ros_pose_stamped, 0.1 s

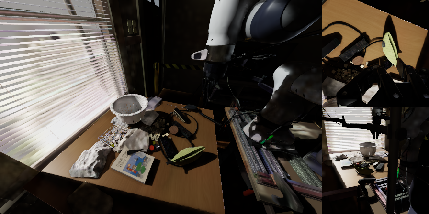R 351 86 340, -8 10 -99, -27 96 12, 31. Camera 459 493 601, 20 -75 -63, -97 -26 1
pose: {position: {x: 0.3509, y: 0.0861, z: 0.3400}, orientation: {x: 0.138, y: -0.988, z: -0.054, w: 0.033}}
gripper: {position: 0.0307}

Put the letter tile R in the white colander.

pose: {position: {x: 0.3887, y: 0.0654, z: 0.3189}, orientation: {x: 0.171, y: -0.984, z: -0.045, w: 0.028}}
gripper: {position: 0.0311}
